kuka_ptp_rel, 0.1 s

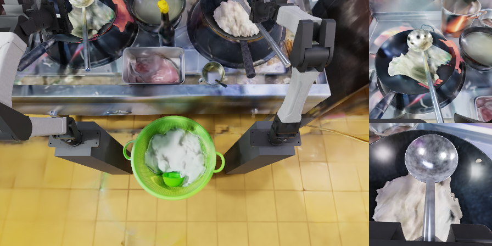R joints 2 121 87 -7 -14 -12, 541 -345 127, 71 28 -65, 35 -94 -1, 16. L joints -1 72 72 -40 1 1, 342 396 304, 77 -2 -64, -2 -100 0, 73. Camera -225 -29 985, 30 -1 -95, -1 -100 1

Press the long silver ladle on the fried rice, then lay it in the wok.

R: PTP_REL {A1 0.60, A2 -1.24, A3 2.77, A4 -6.58, A5 -0.39, A6 -2.54}
R: GRIP(0.0)
